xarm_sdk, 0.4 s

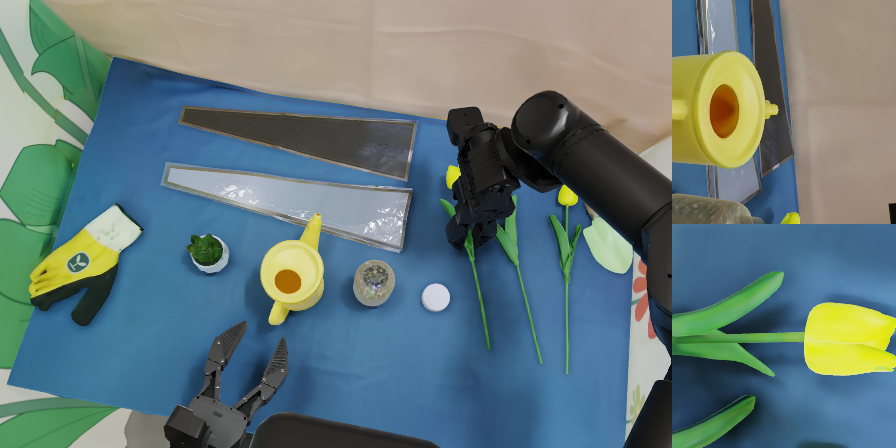R 437 -163 43, -18 -8 -98, 32 -95 1, 20. L 209 133 127, 90 -20 -38, -21 -98 0, 56. Camera 154 12 1011, 27 5 -96, 18 -98 0
right.set_servo_cartesian([436.7, -162.5, 43.2, 179.1, 11.4, 18.4])
right.set_gripper_position(157)
left.set_servo_cartesian([209.5, 133.2, 126.6, 179.7, -67.7, -12.0])
left.set_gripper_position(438)

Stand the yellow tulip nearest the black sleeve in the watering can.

right.set_servo_cartesian([435.7, -160.1, 55.0, 179.6, 11.4, 18.5])
right.set_gripper_position(0)
left.set_gripper_position(439)
